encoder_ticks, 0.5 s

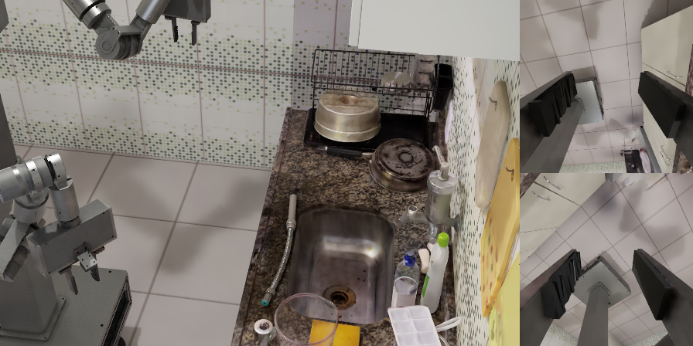R joints 133 -80 -56 -112 -40 142 -10, 483 -525 307, 3 -1 -100, -64 -77 -1, 45. L joints 39 97 -108 -102 47 144 -50, 468 513 308, -2 1 -100, 98 -19 -2, 54. Torso joints 357. Base. Camera 987 -1524 1447, -11 77 -63, 99 14 0
3558,1136,1415,778,1594,3658,1936,45,2493,3148,821,886,2583,3688,1480,54,357,0,0,2048

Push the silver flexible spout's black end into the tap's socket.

3503,1055,1418,709,1740,3568,1905,36,2574,3238,879,928,2554,3645,1667,51,357,0,0,2048
